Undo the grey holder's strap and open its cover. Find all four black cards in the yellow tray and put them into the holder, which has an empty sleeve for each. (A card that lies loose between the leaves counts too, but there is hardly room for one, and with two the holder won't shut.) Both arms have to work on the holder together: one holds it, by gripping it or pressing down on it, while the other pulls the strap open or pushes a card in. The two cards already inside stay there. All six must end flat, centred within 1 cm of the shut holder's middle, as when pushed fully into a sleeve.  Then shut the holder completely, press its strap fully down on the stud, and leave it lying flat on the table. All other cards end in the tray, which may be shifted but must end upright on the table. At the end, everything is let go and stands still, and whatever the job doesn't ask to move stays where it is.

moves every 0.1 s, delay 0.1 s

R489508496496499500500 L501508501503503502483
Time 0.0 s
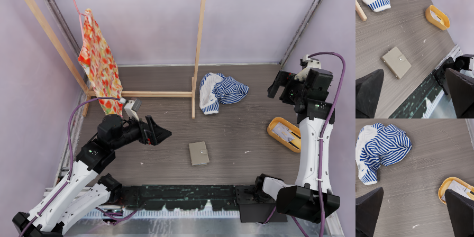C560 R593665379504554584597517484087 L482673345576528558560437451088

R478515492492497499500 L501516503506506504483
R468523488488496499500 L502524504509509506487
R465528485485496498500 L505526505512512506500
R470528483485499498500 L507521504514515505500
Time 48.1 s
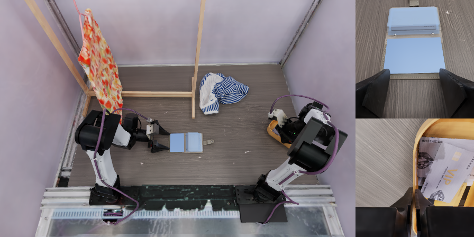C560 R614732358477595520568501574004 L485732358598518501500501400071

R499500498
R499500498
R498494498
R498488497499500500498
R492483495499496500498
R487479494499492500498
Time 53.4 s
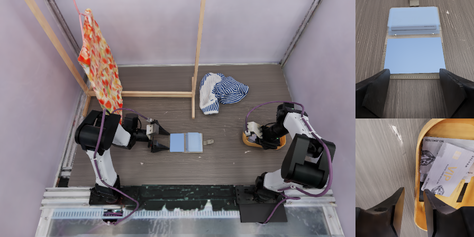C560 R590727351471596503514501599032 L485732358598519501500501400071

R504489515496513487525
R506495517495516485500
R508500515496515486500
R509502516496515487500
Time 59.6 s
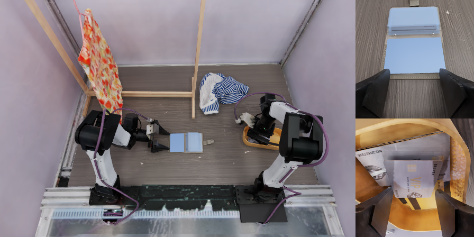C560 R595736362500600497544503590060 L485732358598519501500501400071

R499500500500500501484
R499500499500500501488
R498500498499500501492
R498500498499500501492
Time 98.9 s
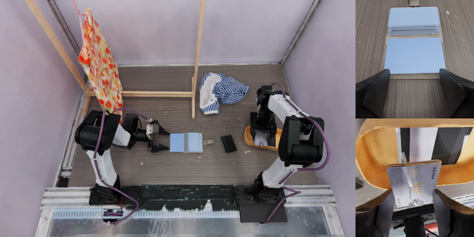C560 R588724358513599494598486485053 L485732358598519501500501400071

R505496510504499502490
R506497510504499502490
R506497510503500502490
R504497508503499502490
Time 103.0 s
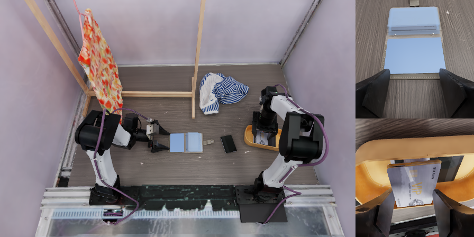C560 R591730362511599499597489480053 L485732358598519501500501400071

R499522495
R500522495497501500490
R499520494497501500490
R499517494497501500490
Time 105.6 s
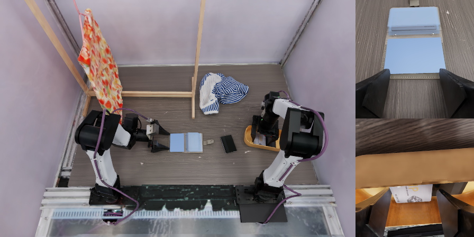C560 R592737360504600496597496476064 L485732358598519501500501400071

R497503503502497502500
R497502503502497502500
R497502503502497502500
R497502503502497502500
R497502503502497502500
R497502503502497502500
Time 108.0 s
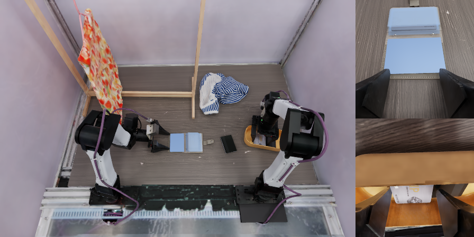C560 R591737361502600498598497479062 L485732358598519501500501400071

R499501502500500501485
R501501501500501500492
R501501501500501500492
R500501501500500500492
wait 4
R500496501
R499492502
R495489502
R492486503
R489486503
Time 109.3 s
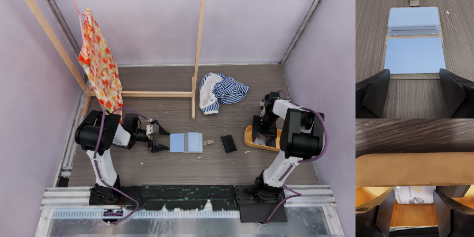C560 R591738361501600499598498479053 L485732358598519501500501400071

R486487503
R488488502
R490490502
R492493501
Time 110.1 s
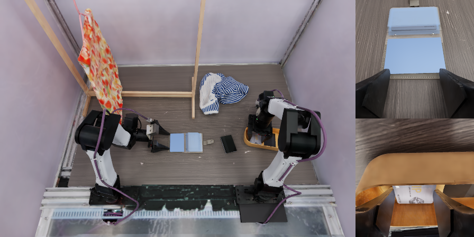C560 R586737362501600499598499480053 L485732358598519501500501400071

R498498500
R498498500
R498498500
R498498500
R498498500
R498498500
R498498500
R498498500
R499498500
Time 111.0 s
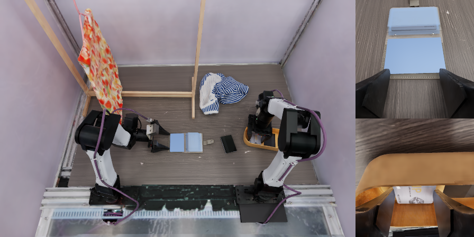C560 R586738362501600499598499479053 L485732358598519501500501400071

R500498500
R501498500
R501498500
R501498500
R501498500
R501498500
R501498501
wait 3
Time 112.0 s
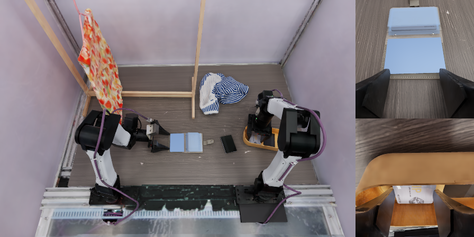C560 R585737363501600499598499478053 L485732358598519501500501400071

hold
hold
R500499499500500500514
R500499499500500500509
R500499499500500500507
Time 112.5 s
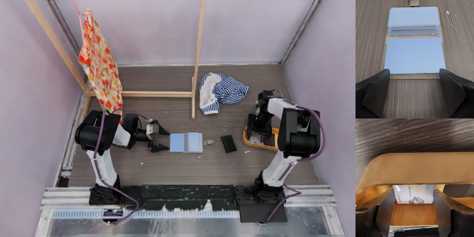C560 R585737363501600499598499478059 L485732358598519501500501400071

hold
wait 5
R501494500
R500489501
R501478501
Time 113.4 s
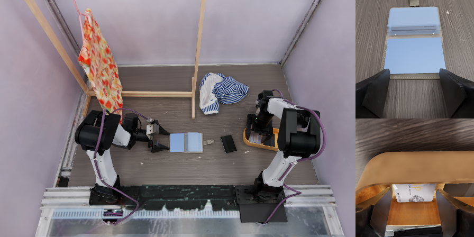C560 R585737362501600499598499478062 L485732358598519501500501400071

R501469503
R497463501
R493461497
R480468491
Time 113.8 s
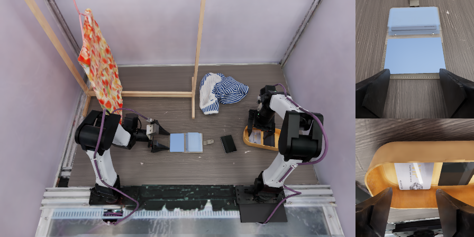C560 R586729364501600501598499479062 L485732358598519501500501400071

R467475487
R457487485497501500500
R454494485497503500500
R454499487499505500500
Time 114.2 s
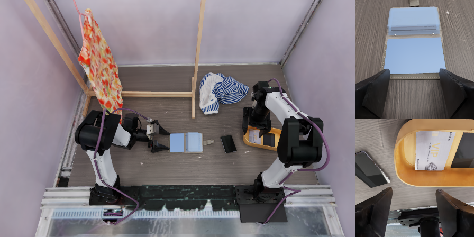C560 R576721362501600500599499483062 L485732358598519501500501400071

R469501490499506500500
R469504490499505500500
R468507489498504499500
R466509488498503499500
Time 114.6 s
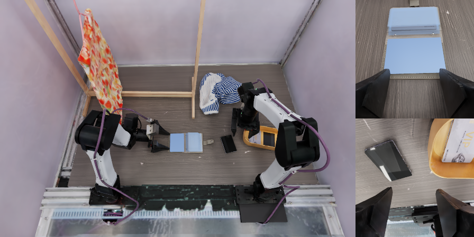C560 R564720360501600501599499484062 L485732358598519501500501400071

R467512489498497498500
R474515492498495497500
R485515495498496497500
R492519498498491495500
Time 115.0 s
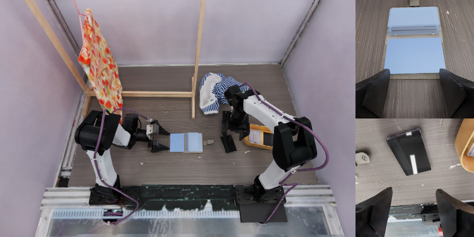C560 R554721357501600500600499490062 L485732358598519501500501400071

R498521503499486494500
R501523505500484493500
R502524505500483494500
R503522505500486495500
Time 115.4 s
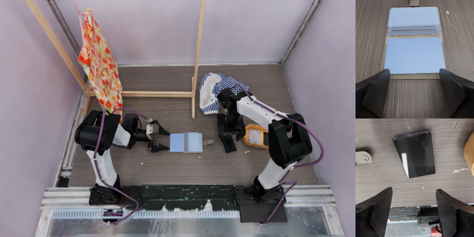C560 R552724357504600499600496499062 L485732358598519501500501400071

R504519503500489495500
R505519501499492495500
R504520499499493496500
R505521499499494496500
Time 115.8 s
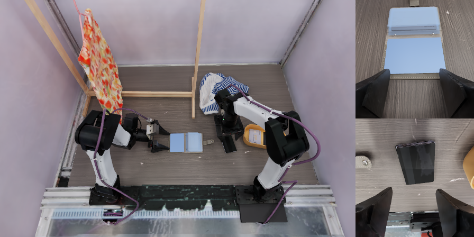C560 R551726358506600501599494511062 L485732358598519501500501400071

R505520498499495496500
R504517499499497496500
R504514499499498497500
R504513498499498497500
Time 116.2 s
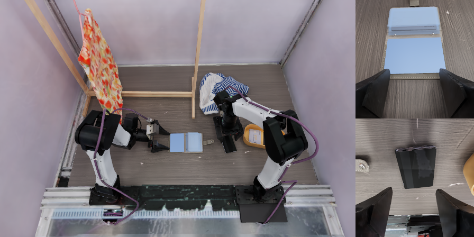C560 R551729358506600501599494514062 L485732358598519501500501400071

R504512498499498497500
R504512497499498497500
R504510497498499497500
R502506499
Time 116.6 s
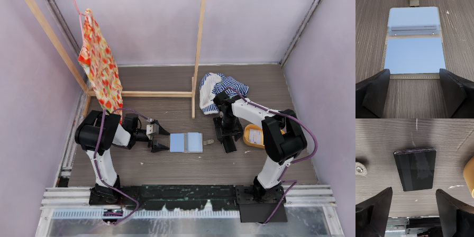C560 R552731358508600501599492515062 L485732358598519501500501400071

R501502501
hold
hold
hold
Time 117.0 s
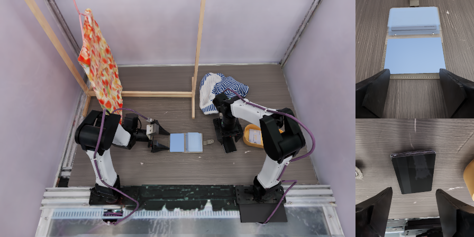C560 R552732358509600500598491515062 L485732358598519501500501400071

hold
R500501500500498500500
R501504501500497500500
R501507501500496500500
R501511500500496500500
R502510499500497500500
R501510499
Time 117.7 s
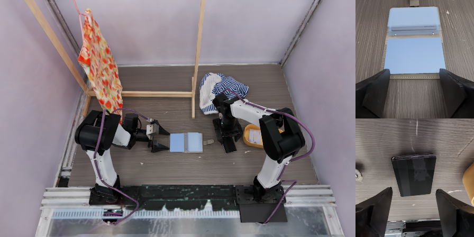C560 R552733359509600501598491518062 L485732358598519501500501400071

R501510500
R500510501
R500511500
R500511500
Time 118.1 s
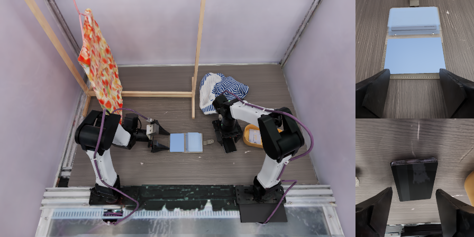C560 R552735358509600501598491520062 L485732358598519501500501400071

R501508500
R501505499
R501503499
R501502499
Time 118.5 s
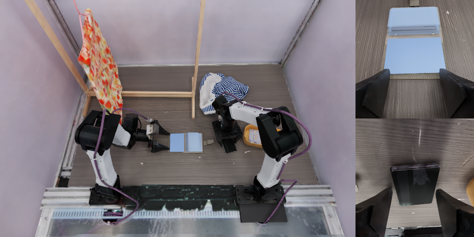C560 R552737359509600501598491520062 L485732358598519501500501400071

R501502499
R501502498
R501502498
R501502499
hold
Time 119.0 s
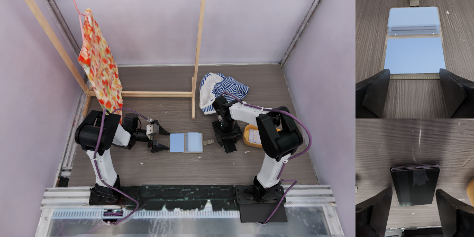C560 R552738358509600501598491520062 L485732358598519501500501400071

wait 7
R500501499
hold
R500500499499499500483
R500501499499499500482
R500500499500499500487
R500500499500499499492
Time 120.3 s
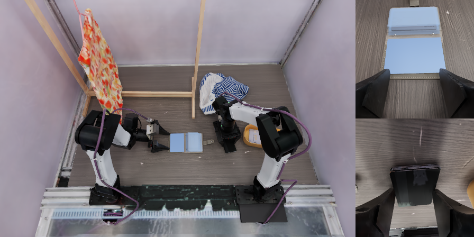C560 R552738358509600501598491520053 L485732358598519501500501400071

R501500500500500499492
R501500499500500499492
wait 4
R500493500 L501501500
R500486500 L502501500
R491478501 L503503499
R482471502500502500490 L504504499
R467469505501504501490 L504504499
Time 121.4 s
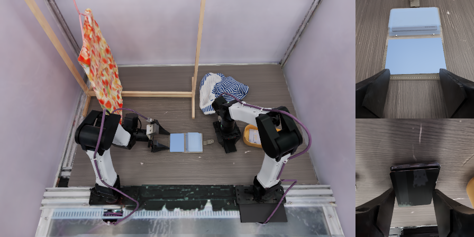C560 R552737358510599500597490522053 L485732359598518501500502400071

R456472506502507501490 L502505498
R459479503500509501490 L501504498
R458485500499510500490 L501504498
R458486500499512500490 L501505498
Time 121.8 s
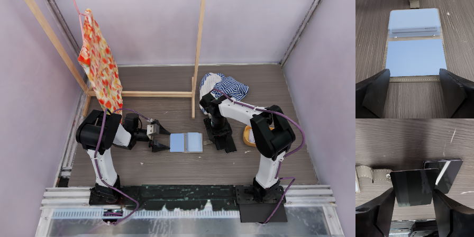C560 R540732359511599502597489522053 L486732359598518500500503400071

R453485501500512501490 L500505498
R461486501501511501490 L500503499
R461485500501511501490
R461485500500512501490
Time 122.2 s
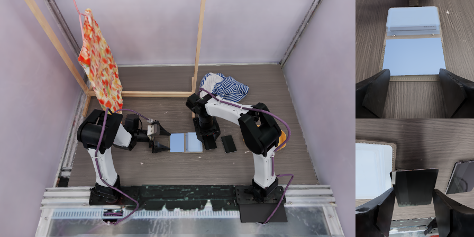C560 R528732359512599501598488518053 L486733358598518501500501400071

R454485502501512501490
R462486501501510501490
R462486499500510500490
R464485499499510500490
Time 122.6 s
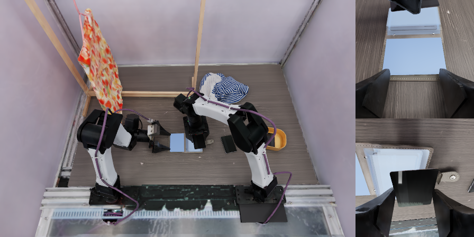C560 R516731360513599501598487513053 L486733358598519501501501400071

R462485501500510500490
R468487499500509500490
R475488495499509498490
R480489496499508497490
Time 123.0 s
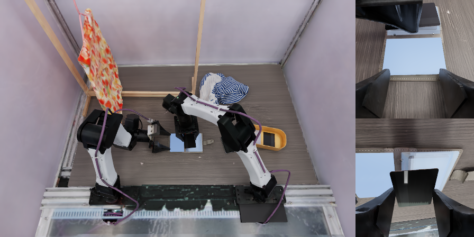C560 R505731361514599501599486508053 L486733358598519501501501400071

R482490498500508497490
R486490498500507497490
R489489497500506497490
R492487499500506498490
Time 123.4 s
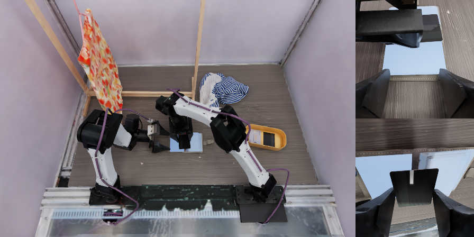C560 R500733361517598500598483505053 L486733358598519501501501400071

R494489499501505498490
R496491499501505497490
R496494499501505496490
R495494499501504496490
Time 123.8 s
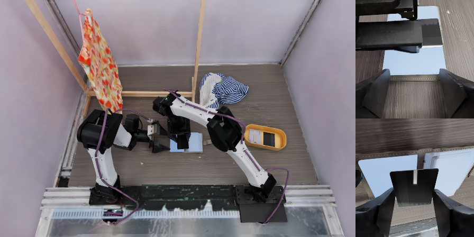C560 R498734361520598500598480504053 L486733358598519501501501400071

R496492499500504497490
R498488499500504499490
R499485499501504500490
R500484500501504501490
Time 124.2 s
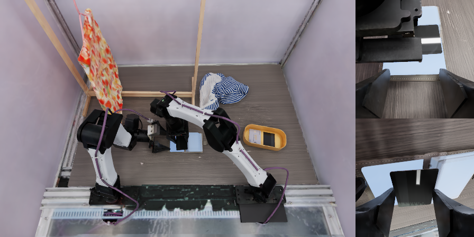C560 R497736360524597499597476503053 L486733358598519501501501400071

R499485500501504501490
R499485500501504501490
R499485500501503501490
R498488501501502502490
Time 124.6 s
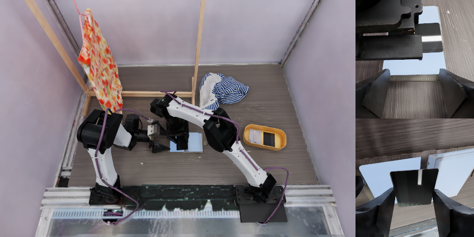C560 R497735360524597499597476502053 L486733358598519501501501400071

R499491500
R499493501
R498493501
R498493501
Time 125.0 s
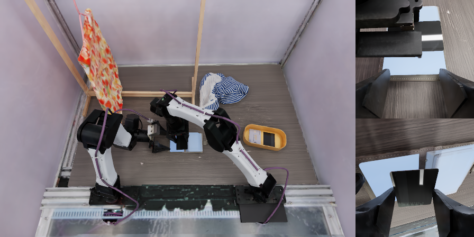C560 R498734360525597498597475500053 L486733358598519501501501400071

R498493500
R498495500
R499498500
hold
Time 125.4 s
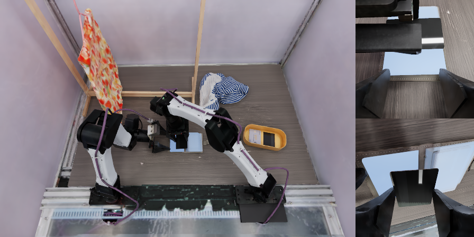C560 R497731360523597500597477500053 L486733358598519501501501400071

R500504499
R500504499
R500504499
R500504499
R500504499
R500504499
R500504499
R500504499
R502504500
R503505502
R504507502
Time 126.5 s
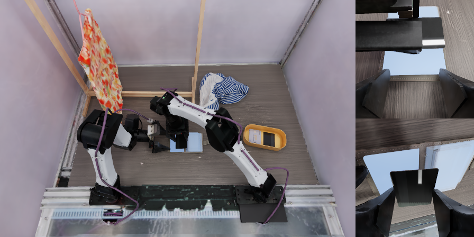C560 R497731360523597499597477500053 L486733358598519501501501400071

R503508502
R502510502
R501510503
R501508503
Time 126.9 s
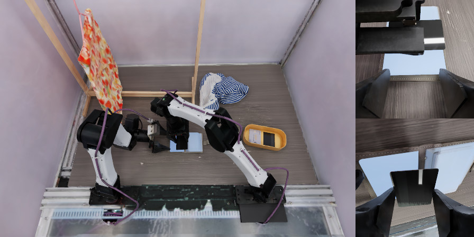C560 R498733360523597499597477500053 L486733358598519501501501400071

R501506503
R501504503
R501503503
R502503503
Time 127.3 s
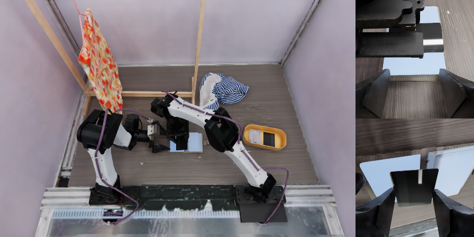C560 R497734360523597499597477500053 L486733358598519501501501400071

R502503503
R502502502
R502502502
R501501501
hold
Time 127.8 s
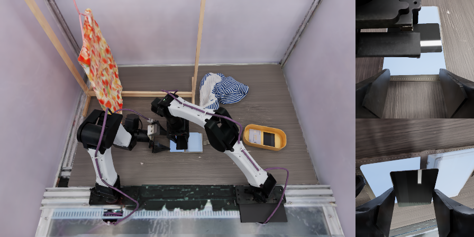C560 R498735361522597499597478500053 L486733358598519501501501400071

hold
hold
R501501500
R502501500
R502501500
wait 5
R500500502
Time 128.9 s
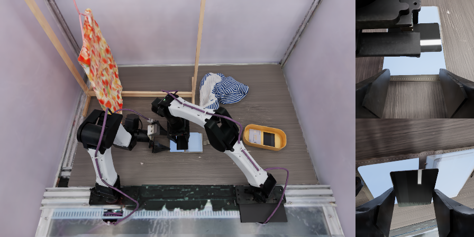C560 R498735360523597499597477501053 L486733358598519501501501400071

R500499502
R500499502
hold
hold
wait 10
